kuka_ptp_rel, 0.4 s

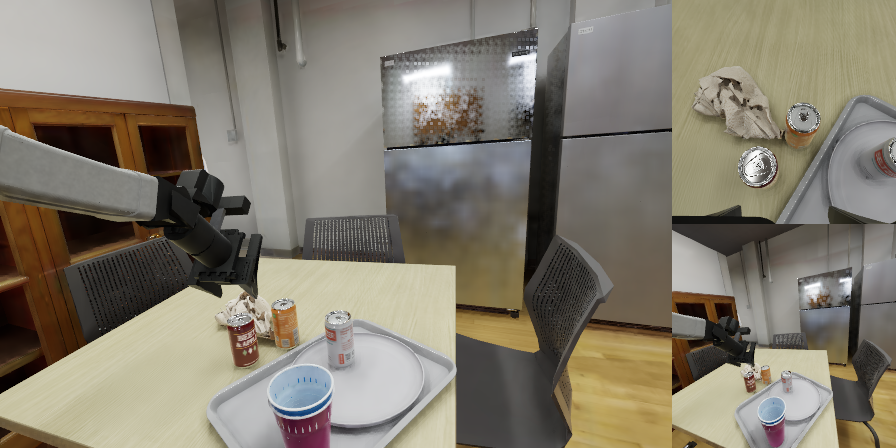R joints -1 107 85 -22 0 -1, 491 -8 193, 72 -1 -69, -1 -100 1, 74. Camera -31 -349 452, 94 24 -23, 23 -97 -8

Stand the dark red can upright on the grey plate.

PTP_REL {A1 2.29, A2 1.92, A3 0.69, A4 1.36, A5 0.83, A6 0.36}
